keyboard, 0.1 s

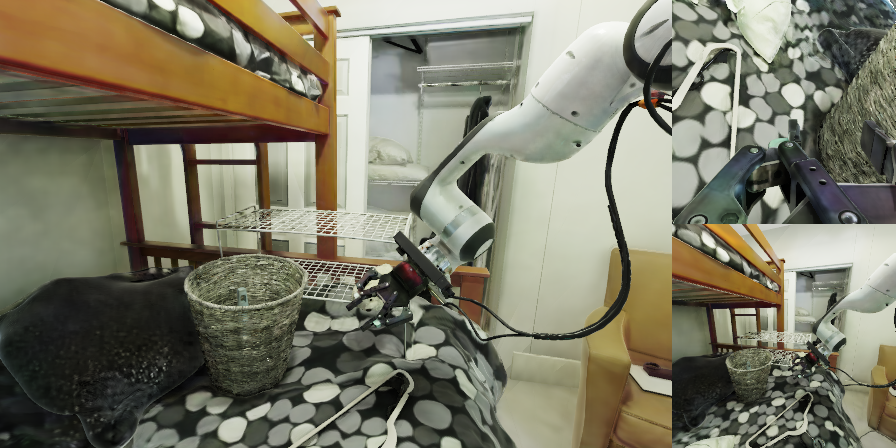R 48 327 631, -82 51 -27, -53 -50 68, 50. Camera 547, 0 20 98, 100 -1 0

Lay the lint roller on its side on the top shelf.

> a13 r11 w7 k2 e2 l3
